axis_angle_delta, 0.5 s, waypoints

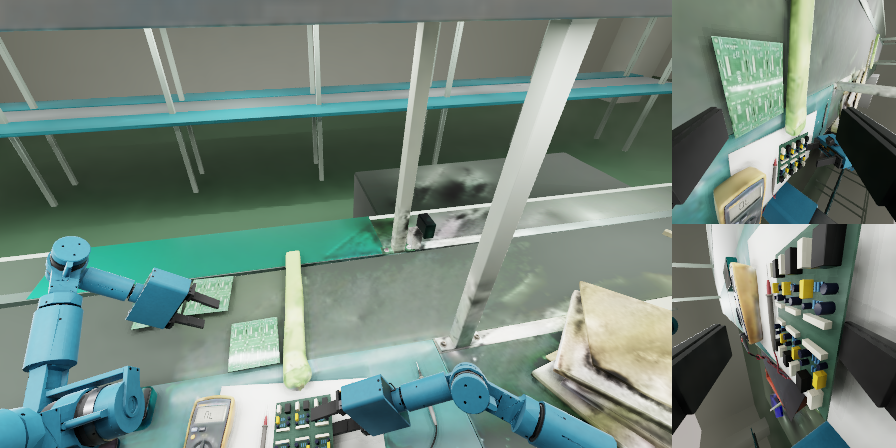R 354 24 61, -4 88 -47, 1 -47 -88, 71. L 566 323 139, 14 -77 -62, 11 -61 79, 72. Base. Camera 56 -1 773, 81 1 -58, 0 -100 -1

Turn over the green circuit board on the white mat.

right position: 0.0 -0.1 -0.9; gripper: 7.2
base: 0.0 0.0 0.0
